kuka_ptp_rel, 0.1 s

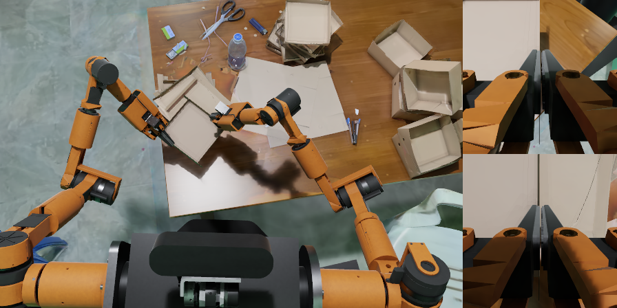R joints 142 -91 -125 -77 38 87 -13, 510 28 133, 32 45 -83, 82 -57 1, 1. L joints -120 -94 107 -89 -49 121 83, 422 165 140, -34 -49 -80, -82 57 -1, 1. Camera 17 -21 1337, 30 -1 -96, 3 -100 1

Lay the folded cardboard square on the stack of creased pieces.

R: PTP_REL {A1 0.31, A2 0.17, A3 0.20, A4 0.94, A5 0.57, A6 -0.98, A7 -1.08}
R: GRIP(0.0)
L: PTP_REL {A1 -0.63, A2 -0.05, A3 0.11, A4 1.06, A5 0.39, A6 -0.43, A7 -0.01}
L: GRIP(0.0)
